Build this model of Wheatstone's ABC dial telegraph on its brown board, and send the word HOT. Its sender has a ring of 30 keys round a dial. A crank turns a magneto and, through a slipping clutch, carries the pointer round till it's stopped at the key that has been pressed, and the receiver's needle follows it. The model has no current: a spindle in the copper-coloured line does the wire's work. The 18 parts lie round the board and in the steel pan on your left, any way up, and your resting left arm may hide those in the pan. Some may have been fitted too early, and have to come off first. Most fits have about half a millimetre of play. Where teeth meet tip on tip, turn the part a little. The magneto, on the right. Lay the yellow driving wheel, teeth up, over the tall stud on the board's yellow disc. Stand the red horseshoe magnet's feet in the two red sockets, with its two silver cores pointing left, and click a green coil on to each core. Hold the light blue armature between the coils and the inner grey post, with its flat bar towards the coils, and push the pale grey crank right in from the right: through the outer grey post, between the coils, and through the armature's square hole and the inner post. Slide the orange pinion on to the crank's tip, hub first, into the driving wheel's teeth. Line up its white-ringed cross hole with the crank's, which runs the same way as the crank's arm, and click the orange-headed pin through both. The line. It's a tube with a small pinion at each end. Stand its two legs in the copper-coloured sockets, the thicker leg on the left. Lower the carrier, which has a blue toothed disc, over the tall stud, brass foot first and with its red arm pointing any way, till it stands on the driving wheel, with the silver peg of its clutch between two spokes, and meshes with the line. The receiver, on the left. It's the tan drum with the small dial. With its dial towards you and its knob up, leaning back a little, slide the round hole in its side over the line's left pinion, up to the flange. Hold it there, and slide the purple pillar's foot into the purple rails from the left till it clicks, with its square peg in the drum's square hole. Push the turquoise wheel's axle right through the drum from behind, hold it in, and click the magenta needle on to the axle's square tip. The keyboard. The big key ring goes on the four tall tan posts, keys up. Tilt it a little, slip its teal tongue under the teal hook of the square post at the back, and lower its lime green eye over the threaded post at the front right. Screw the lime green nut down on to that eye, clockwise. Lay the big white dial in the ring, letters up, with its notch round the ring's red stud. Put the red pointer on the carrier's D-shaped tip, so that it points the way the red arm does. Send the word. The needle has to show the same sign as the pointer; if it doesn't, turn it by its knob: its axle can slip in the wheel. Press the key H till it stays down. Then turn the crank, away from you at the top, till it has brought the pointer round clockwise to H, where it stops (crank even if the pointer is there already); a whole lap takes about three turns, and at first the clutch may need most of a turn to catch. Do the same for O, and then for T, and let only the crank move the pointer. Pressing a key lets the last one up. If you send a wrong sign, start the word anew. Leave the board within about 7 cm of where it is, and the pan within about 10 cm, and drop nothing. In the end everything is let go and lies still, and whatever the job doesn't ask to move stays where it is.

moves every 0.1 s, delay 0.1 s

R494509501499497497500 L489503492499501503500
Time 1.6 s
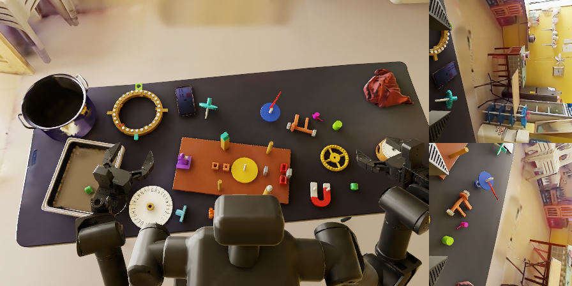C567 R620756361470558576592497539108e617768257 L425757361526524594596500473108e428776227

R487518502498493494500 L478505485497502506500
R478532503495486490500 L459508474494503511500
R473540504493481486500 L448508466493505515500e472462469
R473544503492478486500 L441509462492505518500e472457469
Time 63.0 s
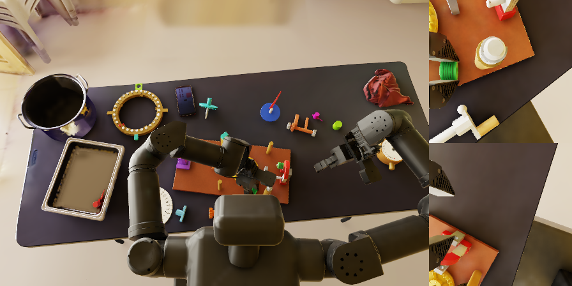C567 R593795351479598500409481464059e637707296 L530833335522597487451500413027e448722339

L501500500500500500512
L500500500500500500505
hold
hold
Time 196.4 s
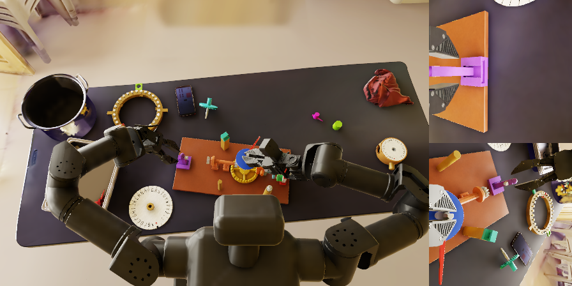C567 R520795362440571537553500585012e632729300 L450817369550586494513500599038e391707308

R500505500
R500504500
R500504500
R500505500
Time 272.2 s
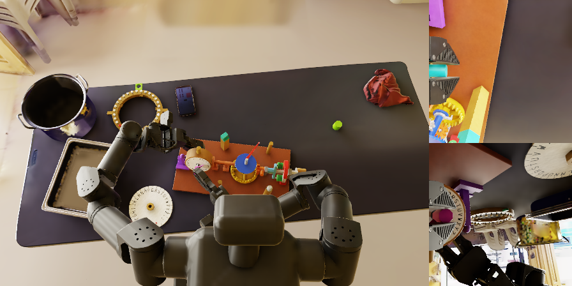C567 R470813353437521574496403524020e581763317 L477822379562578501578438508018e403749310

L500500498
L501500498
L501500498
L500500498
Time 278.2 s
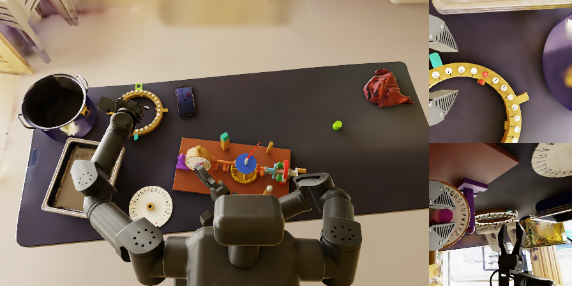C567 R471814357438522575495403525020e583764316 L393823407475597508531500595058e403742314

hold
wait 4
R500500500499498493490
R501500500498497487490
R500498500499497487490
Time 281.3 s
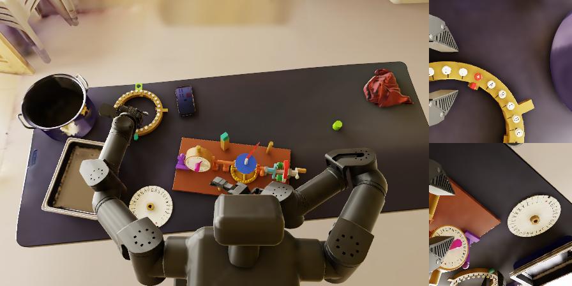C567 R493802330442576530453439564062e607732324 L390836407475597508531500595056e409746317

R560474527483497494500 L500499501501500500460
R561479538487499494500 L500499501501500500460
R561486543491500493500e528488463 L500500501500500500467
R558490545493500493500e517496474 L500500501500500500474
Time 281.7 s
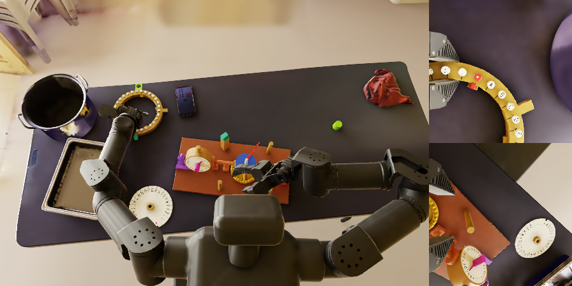C567 R516794338450586504443463573062e628715309 L390837407475597508531500595027e409746317

R556495543494501494500 L500500500500500500474
R555497544496501493500 L500500500500500500474
R555499545497501492500
R554501546498501492500
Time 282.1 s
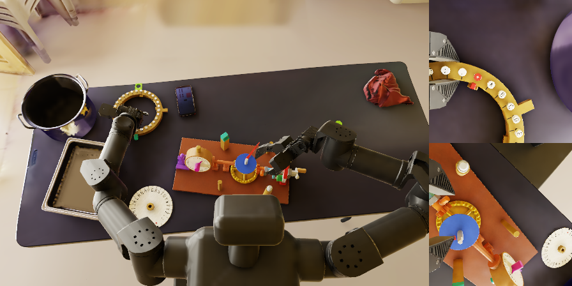C567 R538792355459591496438476575062e632713304 L390837407475597508531500595027e409746317

R552503545500501491500
R552505545501501490500e493506511
R551507543501501489500e491508514
R550510542501502489500
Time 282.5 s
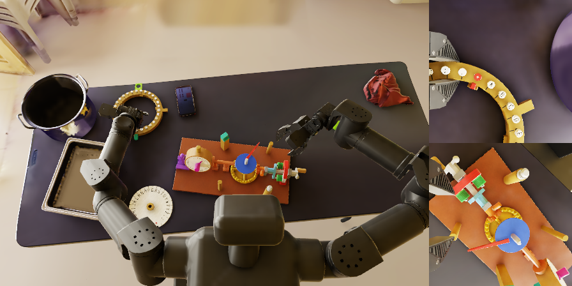C567 R559793373472596496436485575062e630714308 L390837407475597508531500595027e409746317

R551512541502501488500
R552513540503501486500
R553516538504501485500
R552517537505501485500
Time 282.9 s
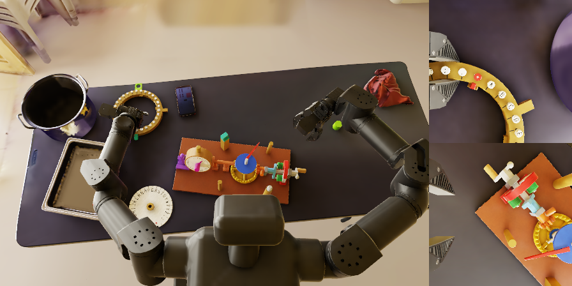C567 R580799390491600500434494575062e624715314 L390837407475597508531500595027e409746317

R553521534506501483500e486512514
R553524530507501482500e487515511
R551530523508501483500
R552532520510501483500
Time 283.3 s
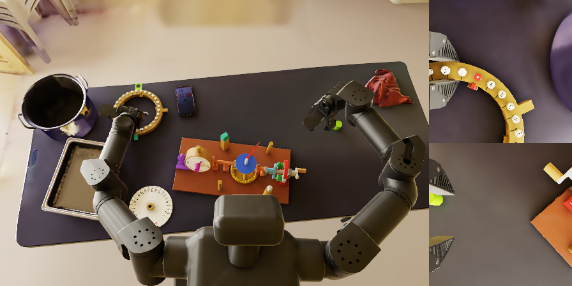C567 R602807406516598512435501576062e619719319 L390837407475597508531500595027e409746317

R549535511512500484500
R544535503512500486500
R531528495508500491500
R519520493505500495500
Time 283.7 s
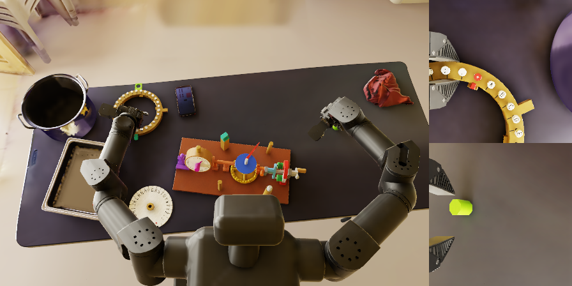C567 R621819412535589529435501576062e621724317 L390837407475597508531500595027e409746317

R509509497503500497500
R503504497
hold
hold
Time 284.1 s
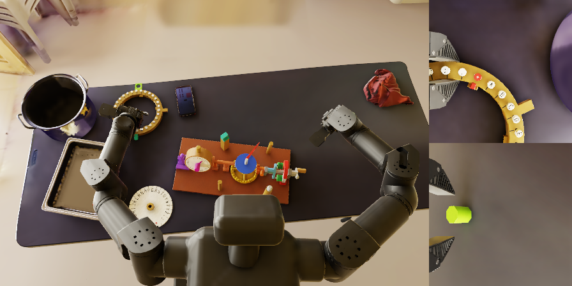C567 R624823411538587533435500576062e622726315 L390837407475597508531500595027e409746317

hold
hold
R502501499
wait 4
R505509503 L500488500
R509519507 L500476500
R508524507 L505461504504505497490
R506523506 L511450507507510494490
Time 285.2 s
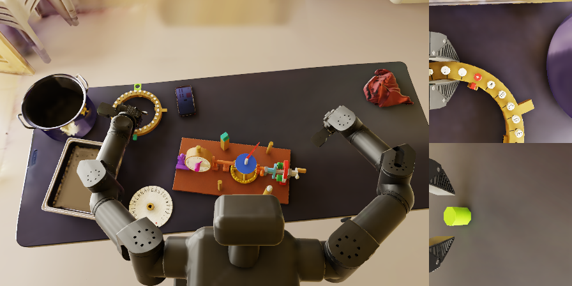C567 R627828413539586533435500576062e619728317 L390831406476597507532501595027e405744315

R505519505 L521447504508519492490
R505516505 L532449502508525490490
R502509503500500501480 L540453501508528491490
R499503500500500501480 L541456500508528492490
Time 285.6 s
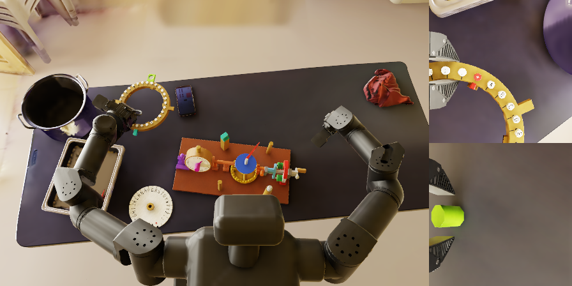C567 R630834415539586533435500576060e614731320 L399813406491598520557488581027e393737306

R497501500500500501460 L545461498507528493490
R497500500500500501460 L546462498508528494490e496495497
R498500501500500500462 L550465496508528495490e499498500
R498500501500500500470 L552467495508527495490
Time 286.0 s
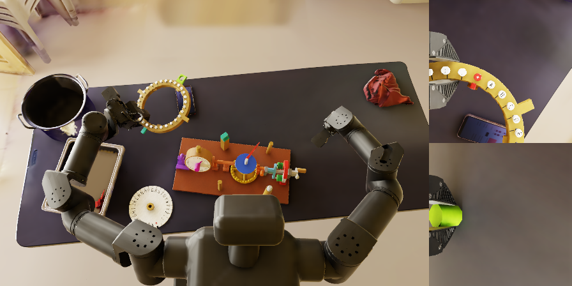C567 R630835415538586533435500576031e614732320 L418800404511595529583476550027e390733303

R498500501500500500470 L555471493509528496490
R498500501500500500470 L556470494510528497490
L559472492510528497490
L561473492510528497490
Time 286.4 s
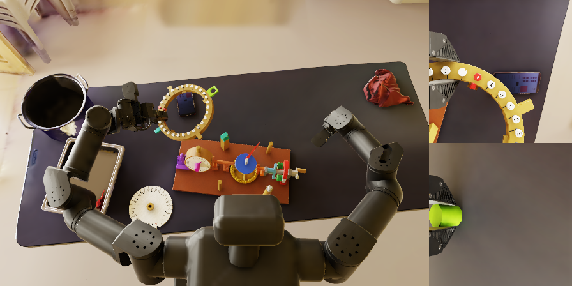C567 R629835415538586533435500576031e614732320 L440791400527591531595469510027e391732305

L561475490511528498490
L563476490511528498490e517506518
L565479488511528499490e521507520
L567482487511528498490
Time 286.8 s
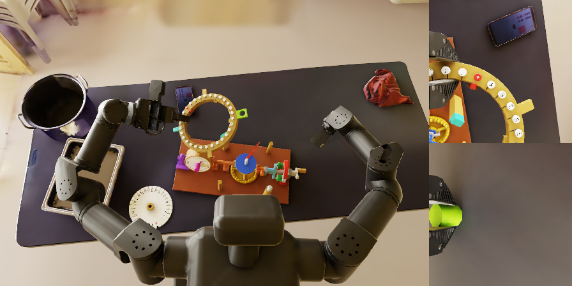C567 R629835415538586533435500576031e614732320 L464784396540587530589470466027e397733312

L567486485510528500490
L568486484509528501490
L568492483508528502490
L566499482507528504490e531482525
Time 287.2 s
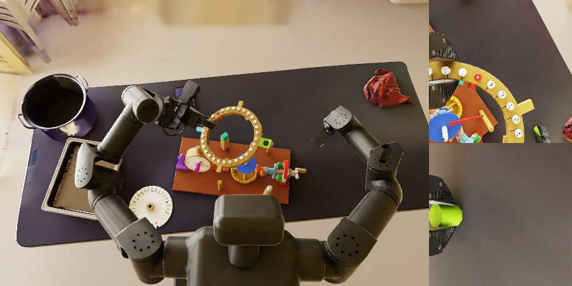C567 R629835415538586533435500576031e614732320 L491781391549584522569478431027e409734322

L560510480503528507490e537473527
L553518481500528510490
L535527485495522513490
L521531489493517514490
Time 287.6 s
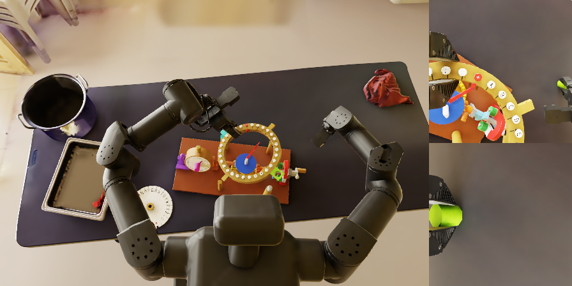C567 R629835415538586533435500576031e614732320 L514788383545589503538484409027e424726333

L507530498496509509490
L502527500499503504490
L499524501
L503520498
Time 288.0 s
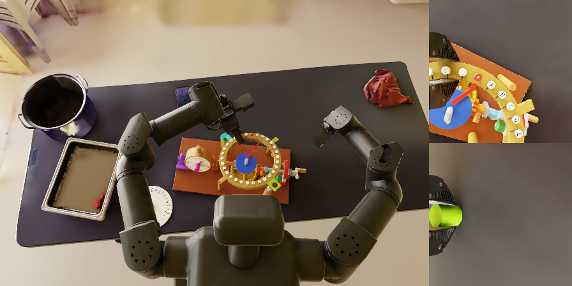C567 R629835415538586533435500576031e614732320 L517800382534594494529483406027e436723337

L502510499
L502501499
L503497500
L503497500
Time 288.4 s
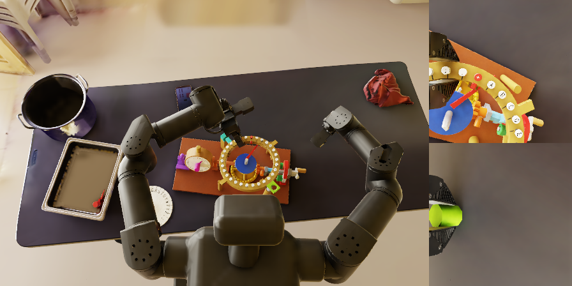C567 R629835415538586533435500576031e614732320 L517805381534594493529483406027e437726337

L503497500
L503497500
L503497500
L502498500
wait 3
L499502501501500500490
L498504502502500501490
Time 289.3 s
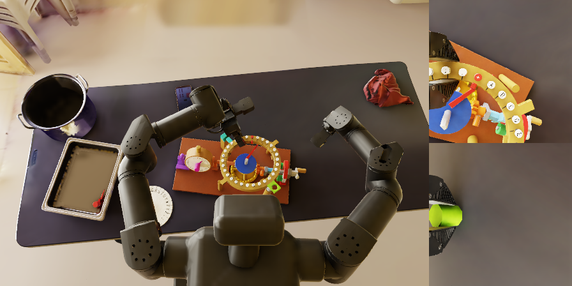C567 R629835415538586533435500576031e614732320 L518804381534594494528483406027e437726337

L497505502
L497506501502500502490
L496508502503500503490
L497507501
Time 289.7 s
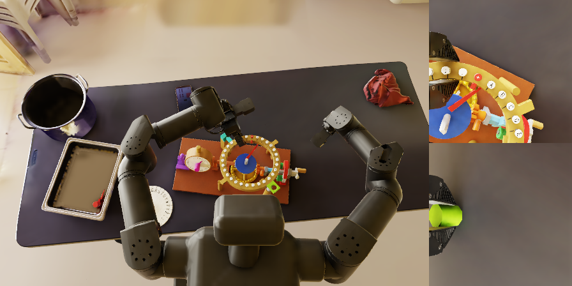C567 R629835415538586533435500576031e614732320 L518805382533594497529487405027e437726337

L497507500
L497508501
L497507501
L497504501
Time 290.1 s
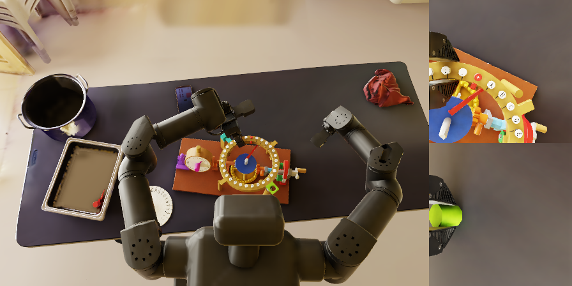C567 R629835415538586533435500576031e614732320 L517807383532595498528488405027e437727337

L498502500
L498502501
L498502501
L497502503
L496501504
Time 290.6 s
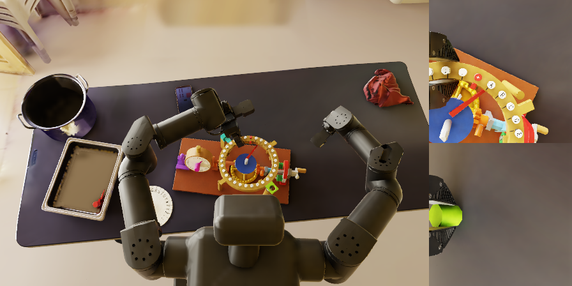C567 R629835415538586533435500576031e614732320 L517808383531595498529488405027e437727337

L495500506e498493501
L495499506e498493501
L494499507
L496500505
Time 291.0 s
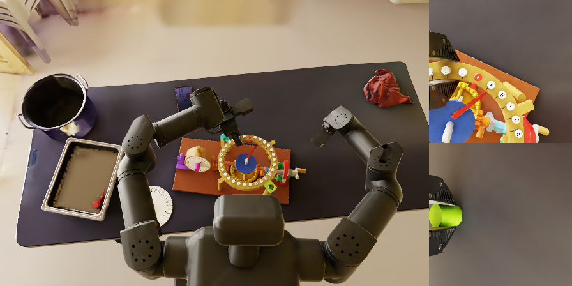C567 R629835415538586533435500576031e614732320 L516808384531595497528488405027e437725337

L498500503
L499500502
L499500502
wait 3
L500500500502499501490
L501500499503499502490
